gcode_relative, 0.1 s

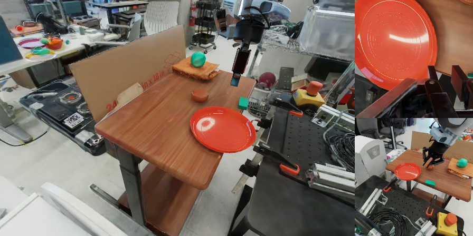R 487 10 102, -10 38 -92, 24 -89 -39, 22. Camera 381 510 347, 39 -66 -64, -83 -56 6

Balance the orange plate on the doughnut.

G91 G1 X-0.5 Y2.6 Z-7.0
